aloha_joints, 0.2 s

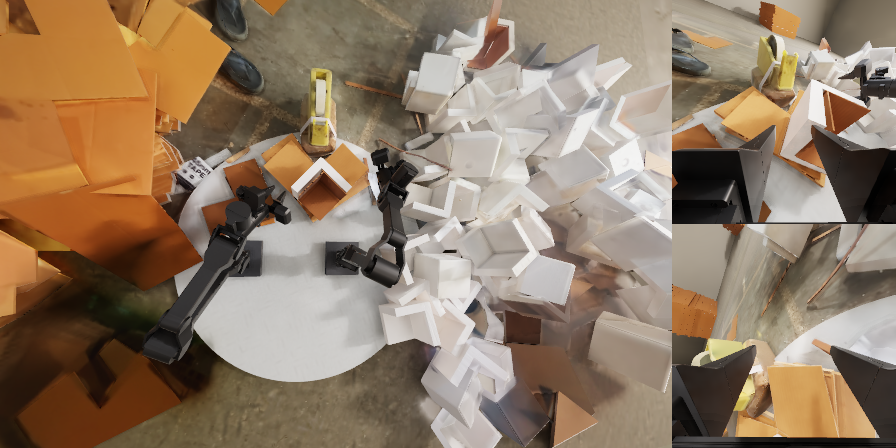R joints -26 87 40 10 -21 45, 387 -318 153, 83 0 -55, -48 -49 -73, 86. L joints -25 35 16 -4 9 -16, 235 58 194, 75 -53 -39, -43 -85 31, 41. Camera 71 -11 867, 9 -19 -98, 1 -98 19
[-0.445, 0.611, 0.274, -0.076, 0.151, -0.275, 0.47, -0.447, 1.510, 0.698, 0.179, -0.374, 0.792, 1.00]

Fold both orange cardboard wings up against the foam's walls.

[-0.263, 0.744, 0.327, -0.084, 0.281, -0.441, 0.61, -0.447, 1.510, 0.698, 0.179, -0.374, 0.792, 1.00]
